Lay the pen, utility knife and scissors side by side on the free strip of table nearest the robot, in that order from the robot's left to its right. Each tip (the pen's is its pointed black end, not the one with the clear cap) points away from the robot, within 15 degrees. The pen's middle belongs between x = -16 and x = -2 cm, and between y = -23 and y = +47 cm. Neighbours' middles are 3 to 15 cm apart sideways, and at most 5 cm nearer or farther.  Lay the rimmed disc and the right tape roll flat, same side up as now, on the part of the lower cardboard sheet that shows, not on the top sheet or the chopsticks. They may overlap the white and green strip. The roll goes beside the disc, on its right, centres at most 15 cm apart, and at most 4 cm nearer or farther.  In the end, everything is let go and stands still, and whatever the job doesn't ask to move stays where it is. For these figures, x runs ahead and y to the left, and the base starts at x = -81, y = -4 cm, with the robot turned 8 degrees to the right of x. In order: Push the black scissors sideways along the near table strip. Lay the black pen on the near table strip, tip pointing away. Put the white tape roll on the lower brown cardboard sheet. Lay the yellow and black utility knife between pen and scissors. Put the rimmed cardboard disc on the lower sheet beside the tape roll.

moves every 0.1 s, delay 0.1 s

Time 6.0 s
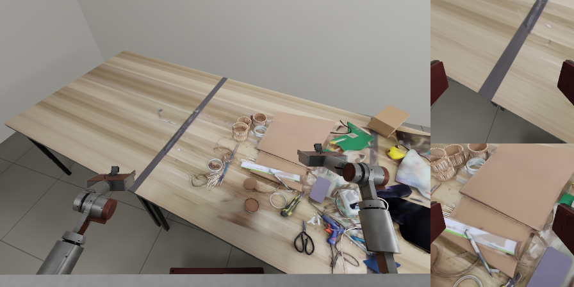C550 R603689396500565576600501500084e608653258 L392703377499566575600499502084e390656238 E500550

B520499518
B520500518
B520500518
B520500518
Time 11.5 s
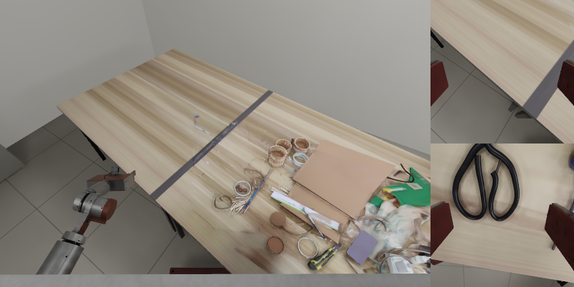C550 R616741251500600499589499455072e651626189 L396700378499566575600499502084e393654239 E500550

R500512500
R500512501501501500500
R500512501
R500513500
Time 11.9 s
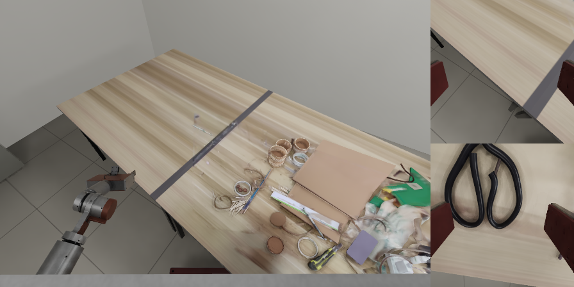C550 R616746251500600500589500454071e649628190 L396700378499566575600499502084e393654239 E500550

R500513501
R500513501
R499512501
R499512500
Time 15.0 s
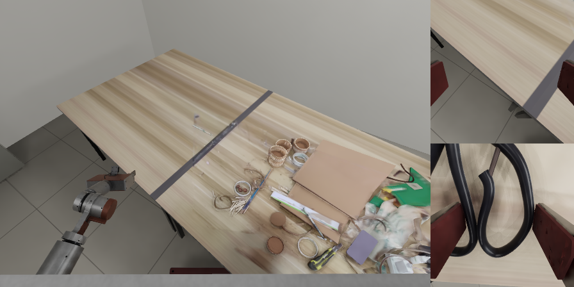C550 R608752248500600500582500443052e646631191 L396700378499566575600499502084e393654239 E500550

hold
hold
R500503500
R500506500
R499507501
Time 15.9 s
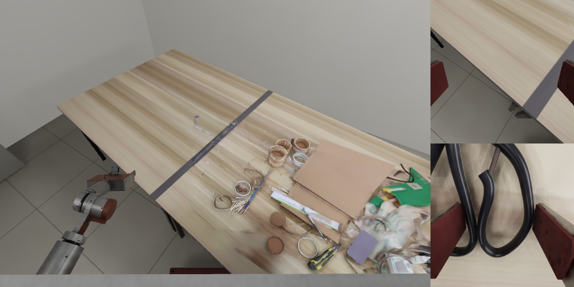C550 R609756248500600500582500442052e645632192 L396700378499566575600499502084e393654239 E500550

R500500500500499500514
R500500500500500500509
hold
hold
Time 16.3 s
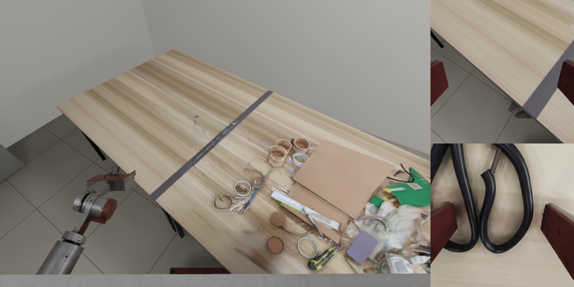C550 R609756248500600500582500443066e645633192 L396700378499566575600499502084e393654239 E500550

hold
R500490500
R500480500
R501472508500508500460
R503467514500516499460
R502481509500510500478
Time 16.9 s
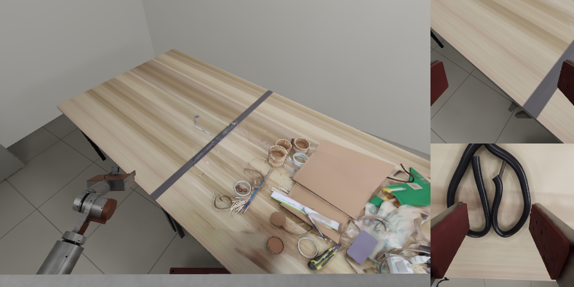C550 R609747251500600500577500436038e646631191 L396700378499566575600499502084e393654239 E500550

R500496501500502500495
hold
hold
hold
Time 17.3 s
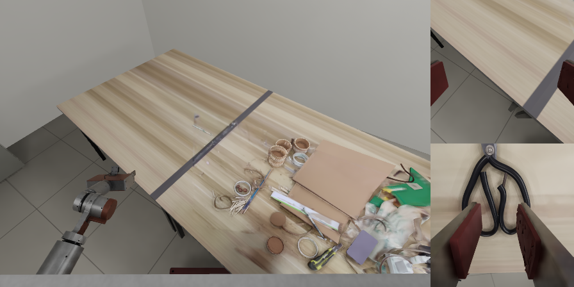C550 R609744253501600501573500432026e646631190 L396700378499566575600499502084e393654239 E500550

hold
R502500506501502500500e499502502
R507501522502507498500e493508506
R514502542505515496500e485516513
R519501560508523496500e478521519
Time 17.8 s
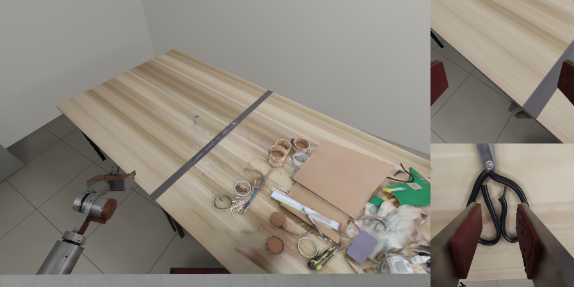C550 R612744259503600502568500426026e643633192 L396700378499566575600499502084e393654239 E500550

R524498570508529496500e471526526
R528495577509534496500e465529534
R528492577510539498500e461528540
R527491571509542500500e458526545
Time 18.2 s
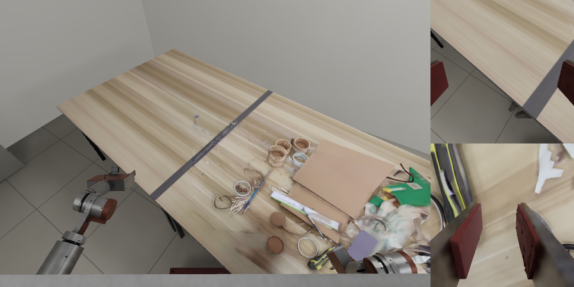C550 R623743289513598512526508404026e631643204 L396700378499566575600499502084e393654239 E500550

R523491563507543502500e456523550
R515492554506544504500e455518553
R505494545504544507500e456512553
R496497536502541509500e458507552
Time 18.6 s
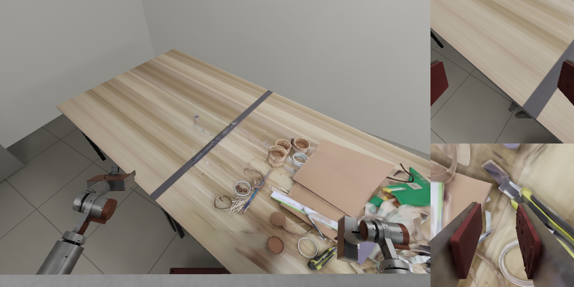C550 R633740314518598511461517410026e613652224 L396700378499566575600499502084e393654239 E500550

R487499528500537509500e460502549
R479500521498533510500e463499544
R475501516498527510500e470496537
R475501513498522508500e475495530
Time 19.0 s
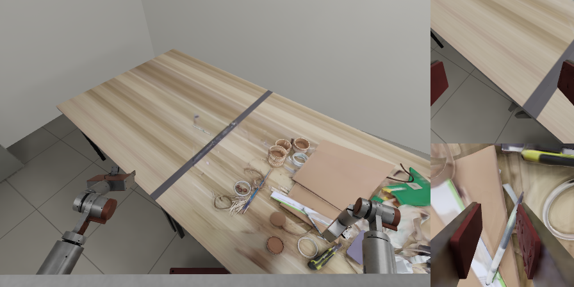C550 R627740324508600504418509443026e598653243 L396700378499566575600499502084e393654239 E500550

R479501509497516506500e481495522
R486500505498508504500e489497514
R494499502500503502500e496499504
hold
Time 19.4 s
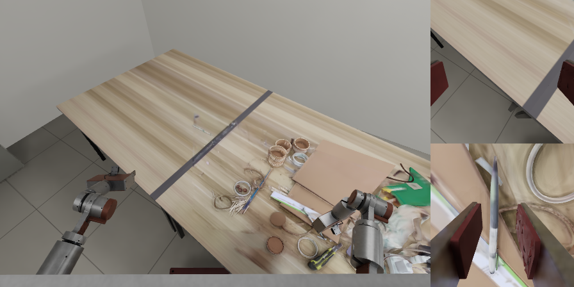C550 R620740328501600500408501460026e591651252 L396700378499566575600499502084e393654239 E500550

hold
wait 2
R501509505500501500500e503499506
R502524512500503500500e507498515
R501525513500504500500e508498516
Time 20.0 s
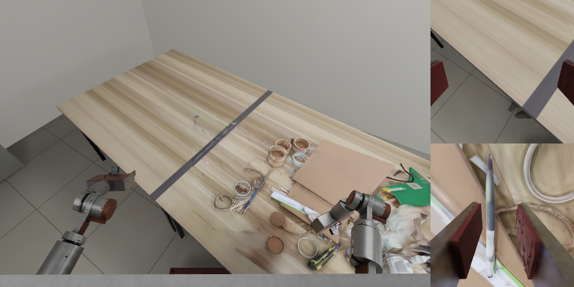C550 R619743328500600500407500462026e591651253 L396700378499566575600499502084e393654239 E500550

R501511507e505499508
R501502502
hold
hold
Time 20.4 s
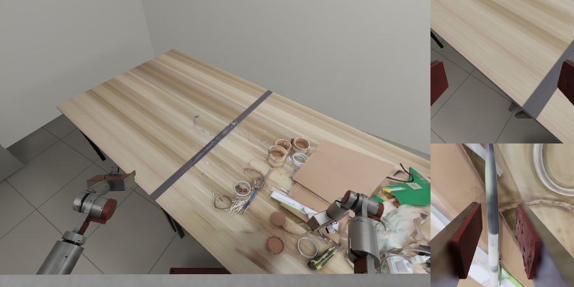C550 R619748331500600500406500465026e593651257 L396700378499566575600499502084e393654239 E500550

hold
R503505503
R505510505500499500500
R504507504
R501504501
R500504500
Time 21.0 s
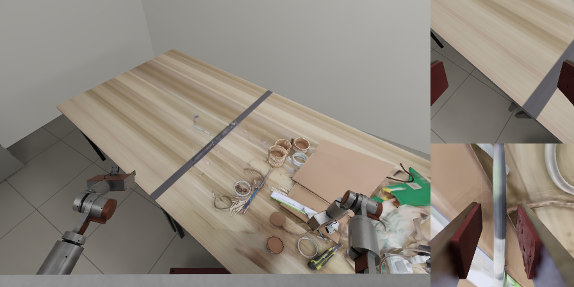C550 R621751332500600500407500464026e594650259 L396700378499566575600499502084e393654239 E500550

R500504500
R501503501
R500502500500500500474
R500501500500500500474
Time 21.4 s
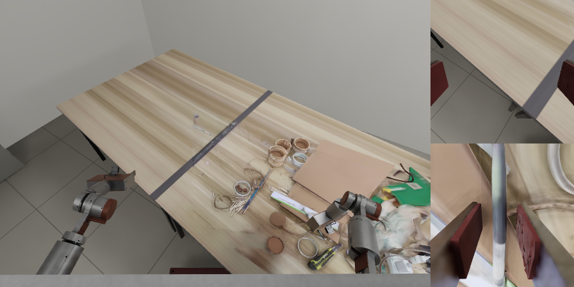C550 R621752332500600500407500464017e595650259 L396700378499566575600499502084e393654239 E500550

R500500500500500500492
R500500500500500500492
R500500500500500500492
R500495500
R500491500
R495479495500492500492
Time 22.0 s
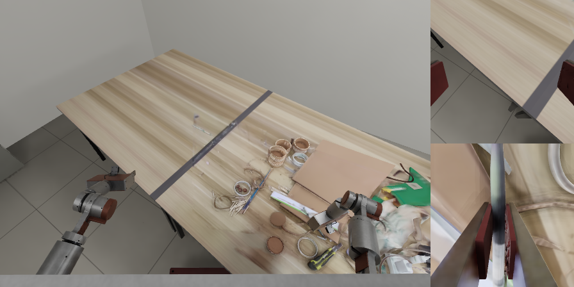C550 R621750332500600500407500464008e594650258 L396700378499566575600499502084e393654239 E500550

R489469489500484500492
R492481492500490500492
R497496497
hold
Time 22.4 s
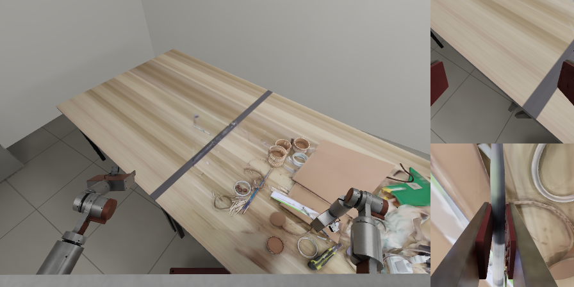C550 R619742330501600500413501451008e593651254 L396700378499566575600499502084e393654239 E500550

hold
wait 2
R500500500500498499492e501500500
R499499501501493498492e503501497
R497499501501485498492e506502492
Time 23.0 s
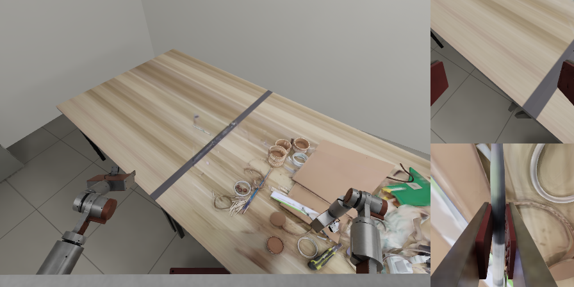C550 R619742330501600500413501451008e593651254 L396700378499566575600499502084e393654239 E500550

R494499501501478497492e509503489
R490500500502472496492e511504484
R484501496502466495492e513504479
R479503491501462495492e515504477
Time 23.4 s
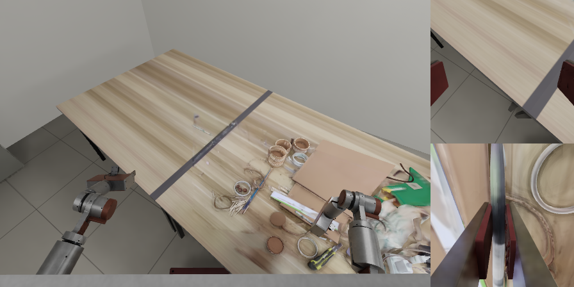C550 R614741330505600504438506421008e597653248 L396700378499566575600499502084e393654239 E500550

R474506486500459496492e517503476
R470508479499457497492e519503474
R466510471498456497492e519502473
R464513463497457498492e520500473
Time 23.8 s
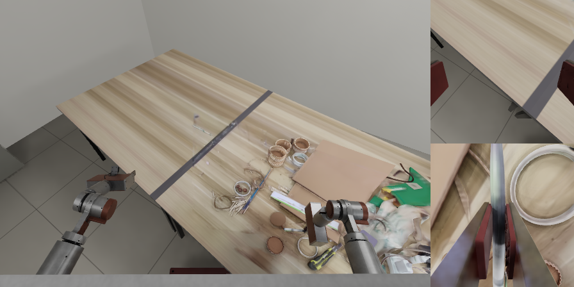C550 R602744324507600507497507400008e604654238 L396700378499566575600499502084e393654239 E500550

R464514457496459499492e520499475
R465514453496460500492e519498476
R469513452496464501492e518498478
R473511453496469501492e516497481
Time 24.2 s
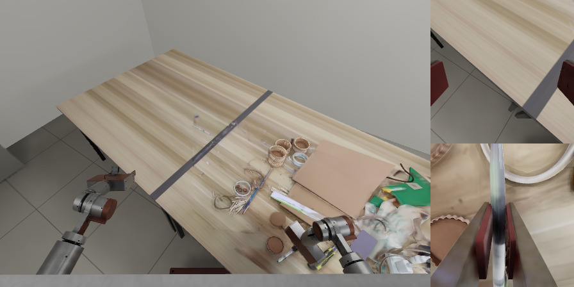C550 R587749306503600505556502417008e611654228 L396700378499566575600499502084e393654239 E500550

R479509458496474501492e513497485
R485507467497481501492e510498489
R492504480498489501492e506499494
R497502492499496500492e502500498
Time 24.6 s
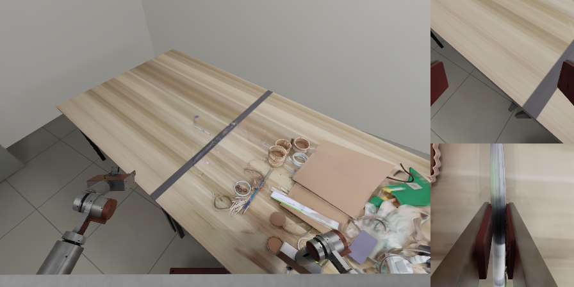C550 R579752290500600500580500440008e616652222 L396700378499566575600499502084e393654239 E500550

R499501498
hold
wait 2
R500504500
R500507500
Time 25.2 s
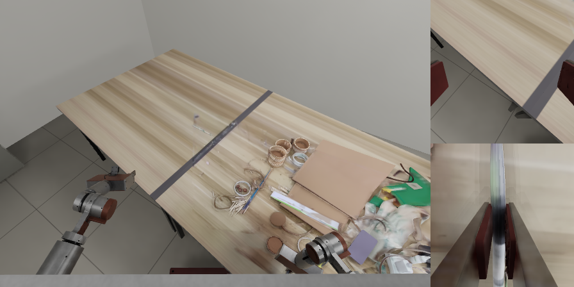C550 R578753288500600500581500442008e617652221 L396700378499566575600499502084e393654239 E500550

R500507500
R500507500
R500506500
R500505500
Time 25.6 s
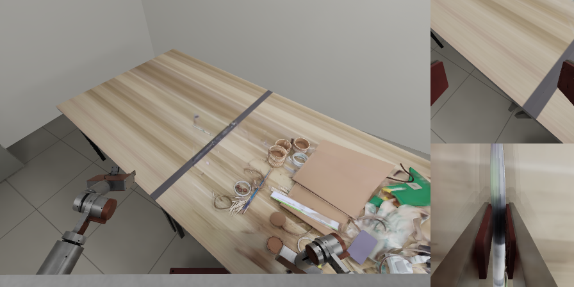C550 R579756288501600500581499442008e617652222 L396700378499566575600499502084e393654239 E500550

R500503500500500500518
R499501500500500500518
R500500501500500500509
hold
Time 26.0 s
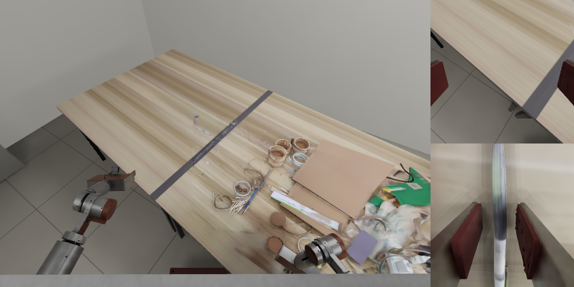C550 R579757288501600500581499442025e616652222 L396700378499566575600499502084e393654239 E500550

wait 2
R500489500
R500478500
R506473503500492500505
R512469507500484500505
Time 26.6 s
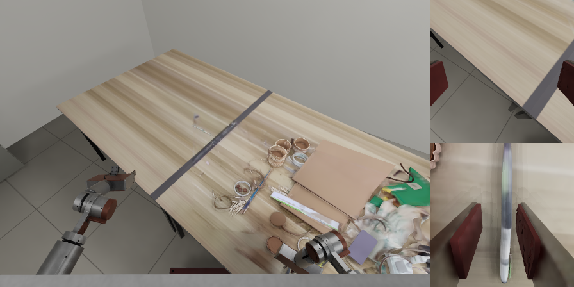C550 R578751289500600500583500444027e617652222 L396700378499566575600499502084e393654239 E500550

R509482506500490500500
R504496502
hold
hold
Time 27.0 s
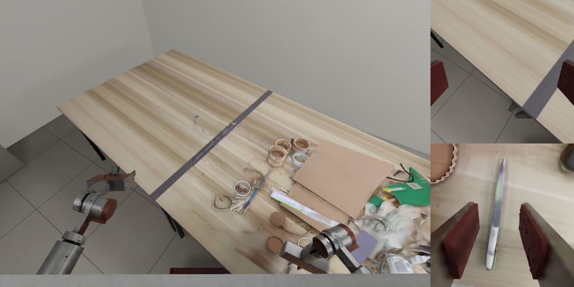C550 R582744292501600500589500454030e623651223 L396700378499566575600499502084e393654239 E500550

hold
R501501502500499500500e502500501
R506502506500494500500e507499506
R514504511500488500500e515498513
R522505517500484500500e522496519
R527505521500481500500e525494522
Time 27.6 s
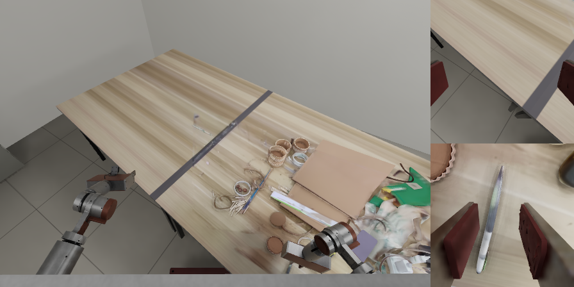C550 R585746294500600499594500466030e627651227 L396700378499566575600499502084e393654239 E500550

R534504525500480500500e529492525
R539503527500479500500e531490526
R542501528501480500500e531488525
R543499527501482500500e529486523
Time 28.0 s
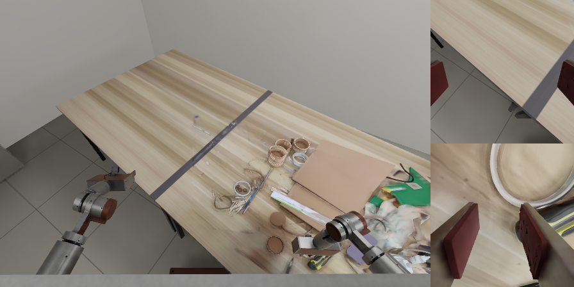C550 R599747304500600499600500498030e638647237 L396700378499566575600499502084e393654239 E500550

R540497524500484499500e525487520
R536496522500487499500e521488517
R527496517501491500500e517490512
R517497510501495500500e511494506
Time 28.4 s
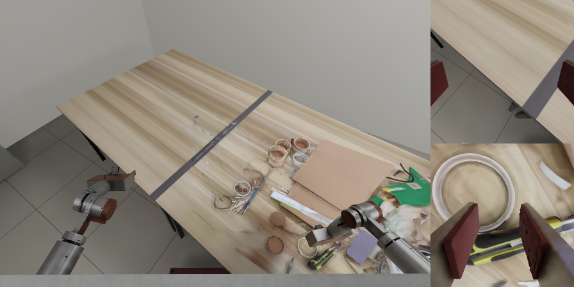C550 R615746313500600499598500521030e648642245 L396700378499566575600499502084e393654239 E500550

R507499504e503498502
hold
hold
hold
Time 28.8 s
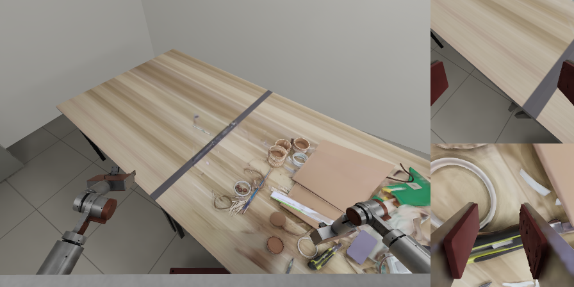C550 R618746315501600500597499523030e650641246 L396700378499566575600499502084e393654239 E500550

hold
R498506499
R497511498
R496513497
R497513497
R497513498
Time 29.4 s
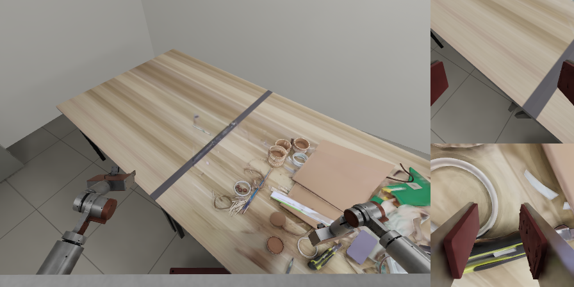C550 R617750315501600500597499523030e649642246 L396700378499566575600499502084e393654239 E500550

R499512499
R499511500
R499509500
R499508500
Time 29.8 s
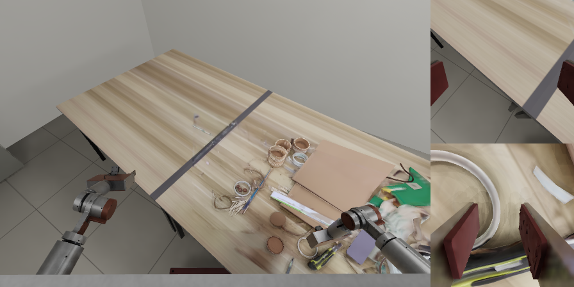C550 R617755314501600500597499523030e647643247 L396700378499566575600499502084e393654239 E500550

R500506500
R500504500
R500504500
R499502500500500500469
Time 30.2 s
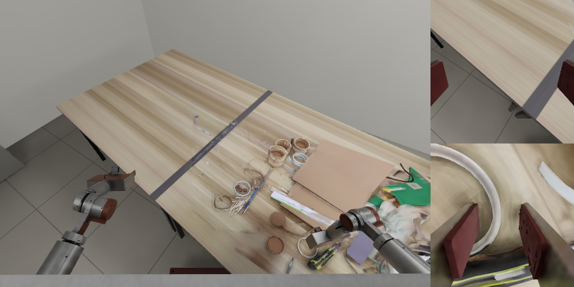C550 R617757313501600500597499523030e645643247 L396700378499566575600499502084e393654239 E500550

R500500500500500500469
R500500500500500500488
R500501500500500500494
R500501500500500500494
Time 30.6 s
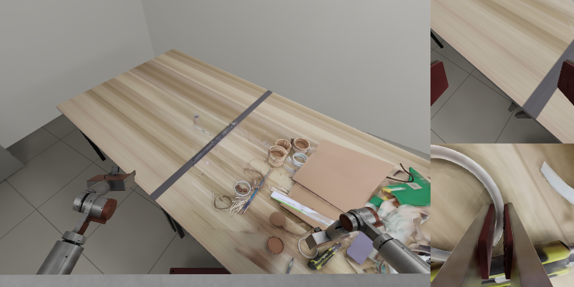C550 R617757313501600500597499523006e645643247 L396700378499566575600499502084e393654239 E500550

R500500500500500500495
R500495500
R500490500
R500478500
R501469500
R502481501
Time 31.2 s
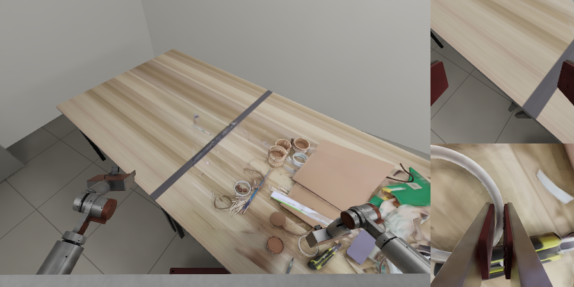C550 R616750314500600500597500524006e647642246 L396700378499566575600499502084e393654239 E500550

R502496500
R501500499
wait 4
R505500508501505499494e497501503
R518498529502516498495e492503511
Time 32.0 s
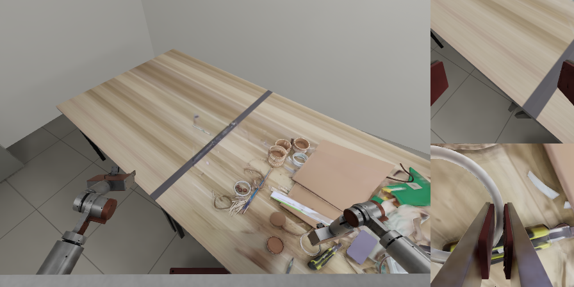C550 R617747315501600501598499522006e649642247 L396700378499566575600499502084e393654239 E500550

R534495550504529498494e485504521
R542493557504538498494e481504528
R542494552502543500495e477503533
R534496541501543502494e477501533
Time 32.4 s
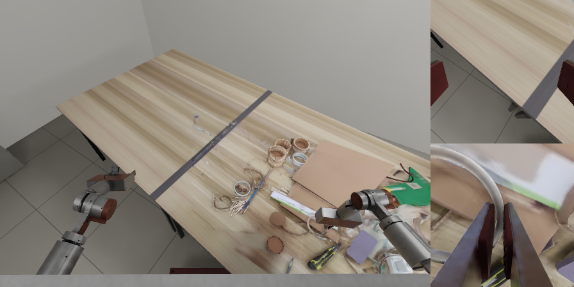C550 R633746333505600503597496474006e643643255 L396700378499566575600499502084e393654239 E500550

R523500528499539504494e479499530
R511502517498530505494e483498524
R503502509498518503494e489499515
R500500503499507501494e496500505
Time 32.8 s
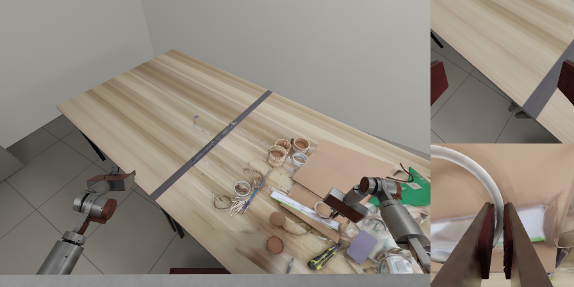C550 R642746343502600500573499431006e635643266 L396700378499566575600499502084e393654239 E500550

hold
hold
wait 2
R500504501
R500507501
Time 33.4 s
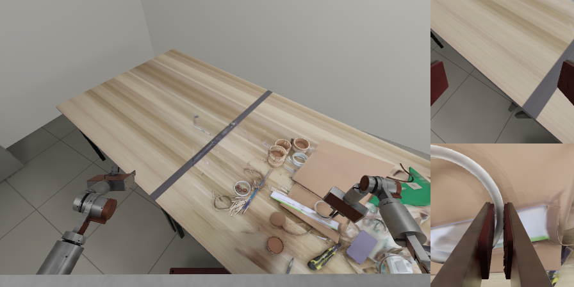C550 R642746344501600499568499427006e634642268 L396700378499566575600499502084e393654239 E500550

R499508501
R499508501501499500494
R499506501
R500505501
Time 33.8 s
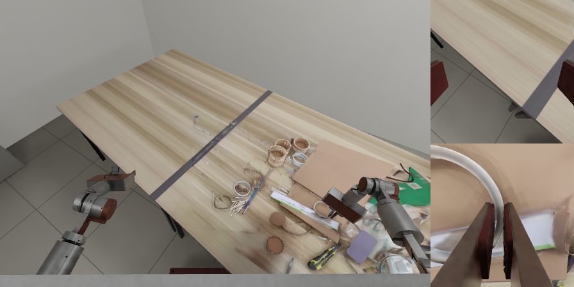C550 R642748345501600500569499427006e633642269 L396700378499566575600499502084e393654239 E500550

R500503500500500500517
R499500500500500500517
R500500501500500500508
R500500500
